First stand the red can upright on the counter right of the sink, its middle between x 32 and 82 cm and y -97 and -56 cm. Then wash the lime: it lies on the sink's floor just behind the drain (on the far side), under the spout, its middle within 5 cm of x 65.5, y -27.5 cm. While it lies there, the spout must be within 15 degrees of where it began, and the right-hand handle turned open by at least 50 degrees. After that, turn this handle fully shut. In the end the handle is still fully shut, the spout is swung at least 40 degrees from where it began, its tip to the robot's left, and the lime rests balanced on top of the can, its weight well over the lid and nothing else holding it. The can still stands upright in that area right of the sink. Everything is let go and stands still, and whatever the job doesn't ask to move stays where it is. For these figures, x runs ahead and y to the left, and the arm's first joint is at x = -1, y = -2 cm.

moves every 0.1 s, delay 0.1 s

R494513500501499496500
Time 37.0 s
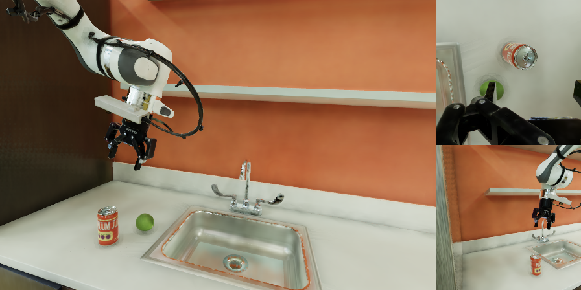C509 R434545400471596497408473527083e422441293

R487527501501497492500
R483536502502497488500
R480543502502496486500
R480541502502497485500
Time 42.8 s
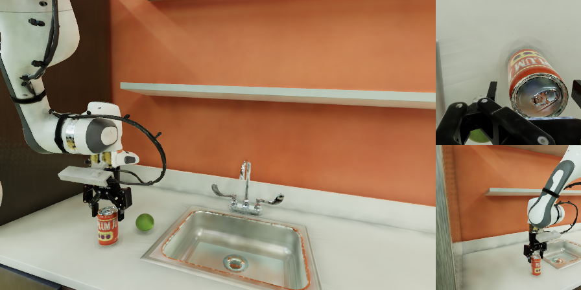C509 R422589401500600500402500518075e421444316

R500499499499499500460
R500499499499500501460
R500499499499500501460
R500499499500500501460
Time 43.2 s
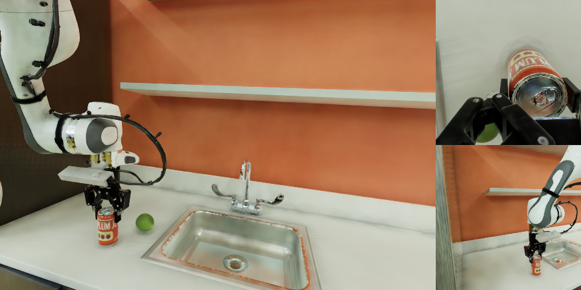C509 R422589402500600500402500518058e421444316

R500499499500500501460
hold
hold
hold
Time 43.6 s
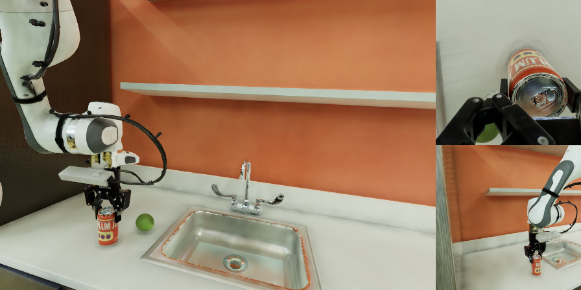C509 R422589401500600500402500518058e421444316

hold
R499483499
R499466499
R502445499
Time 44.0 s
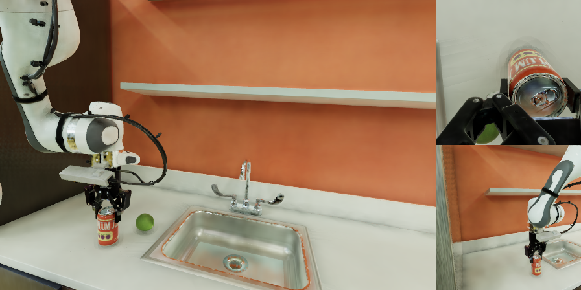C509 R422588401499600499402500518058e421443315

R505428499
R519437496502502499490
R532453491503503499490
R541472488502504499490
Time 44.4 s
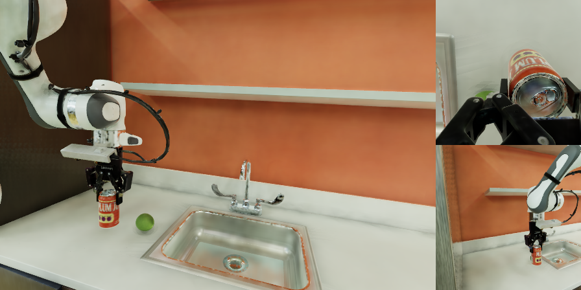C509 R424573401499600498402500519058e419441305

R546487487501505499490
R548496486501505499490
R547499486501505499490
R548499486501505498490
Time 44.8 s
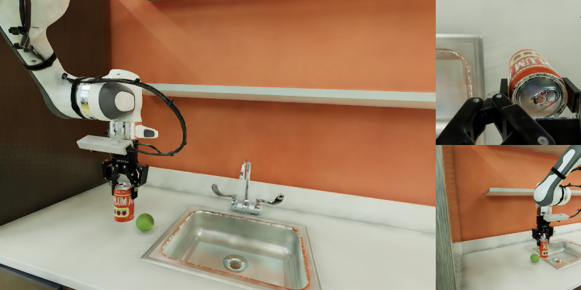C509 R438568398498600499403499524058e420441299

R549498487501505498490
R549497487501504497490
R549497488501504497490
R549497488501504497490
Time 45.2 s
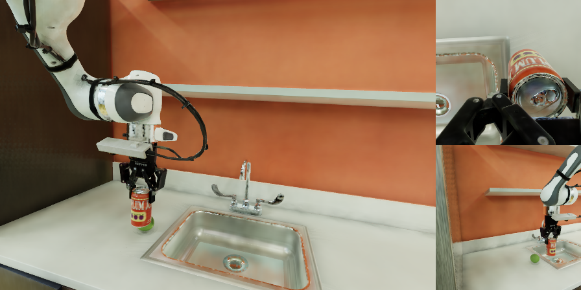C509 R452569395498600499405498530058e422441298

R549497490501504497490
R551497491501504497490
R552498493501504497490
R552499494501504497490
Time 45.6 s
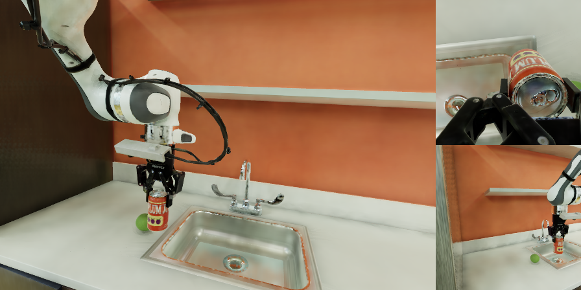C509 R465568390498600499406498535058e424441298

R553500495500504497490
R554500495500504497490
R554500496500504497490
R555500496499504497490
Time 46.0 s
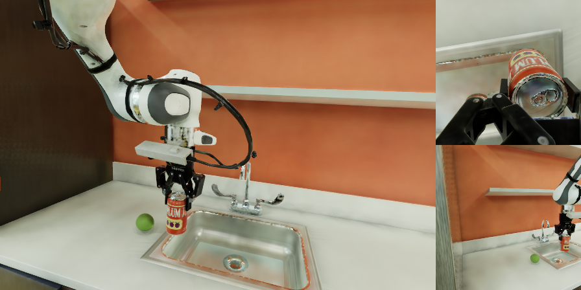C509 R479568387498600500408498540058e426441300

R555500495499505497490
R554501495499505497490
R554501494499504498490
R554501494499504498490
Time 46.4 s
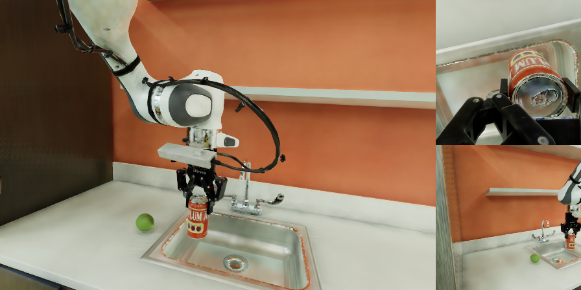C509 R494568384498600501411498545058e430442303

R553500495499505498490
R552500496499505499490
R552500496499505499490
R552500497500505499490
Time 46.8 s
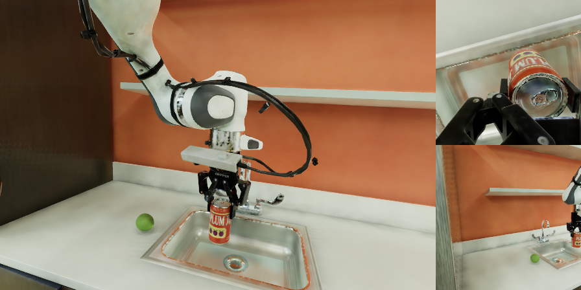C509 R509568380499600500413499549058e435443308

R553500496500505499490
R553501496500505499490
R553501496499505499490
R553501496499505499490
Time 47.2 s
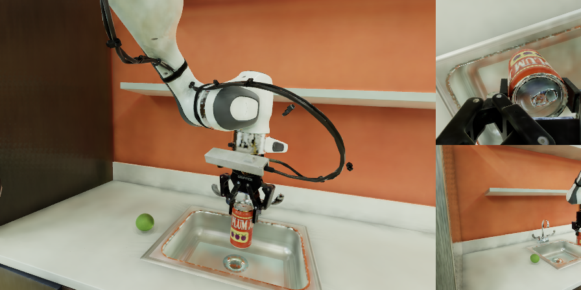C509 R523568377500600501416499554058e440445312

R554501497499505499490
R554501497499505499490
R555500496499505499490
R555500496499505499490
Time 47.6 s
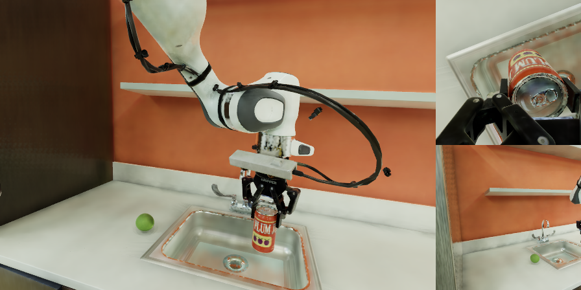C509 R537569374500600500419499558058e446449317

R555500496499505499490
R556501496499506499490
R556501496499506499490
R556501496499505499490
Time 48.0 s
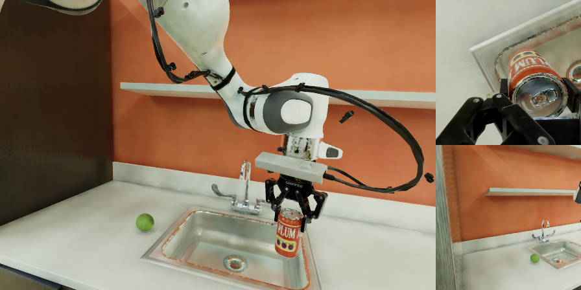C509 R551569370499600501422499563058e453453322

R557501496499505499490
R557501496499505499490
R557501495499505499490
R558503495499505499490
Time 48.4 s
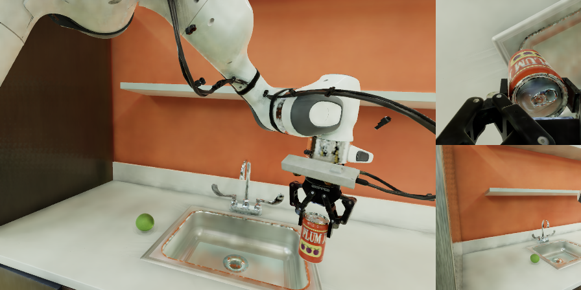C509 R565569367499600501426499567058e461459325

R558505495499505498490
R558506496499505498490
R553516497499505498490
R549524499499504499490
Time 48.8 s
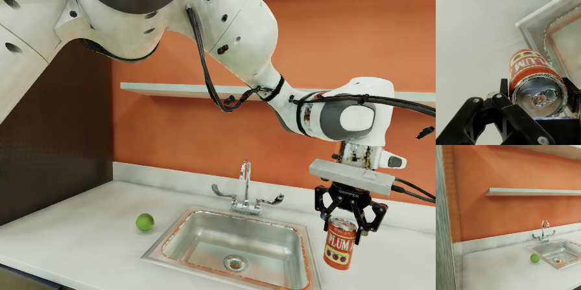C509 R579570364499600501429498571058e470468328

R543529500499503499490
R534524503
R526523505
R519519506
